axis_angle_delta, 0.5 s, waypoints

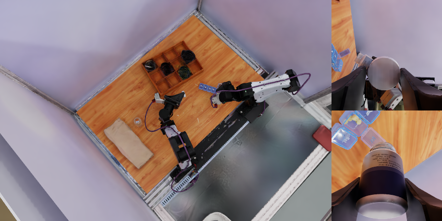R 183 -214 129, 56 -10 -83, 82 -9 56, 49. L 325 33 182, 39 -92 -1, 2 0 100, 38. Camera 90 399 1467, 17 -17 -97, -68 -73 1

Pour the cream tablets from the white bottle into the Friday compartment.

right position: -1.4 0.7 0.3; rotation: 0.25 -0.97 -0.05 9.3; gripper: 3.6
left position: 0.0 0.0 0.0; rotation: -0.26 -0.92 -0.29 0.1; gripper: 2.6
